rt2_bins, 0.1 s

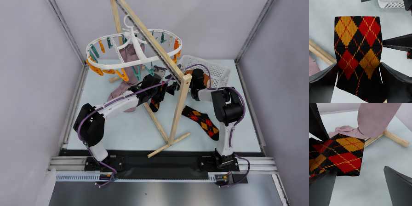R 438 -30 157, 25 97 -4, 97 -25 1, 85. L 370 25 168, 72 -29 -63, -39 -92 -2, 74. Camera -185 19 967, 51 2 -86, 1 -100 -2

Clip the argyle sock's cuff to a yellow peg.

0 133 127 125 128 128 128 1 128 129 128 128 128 128 153
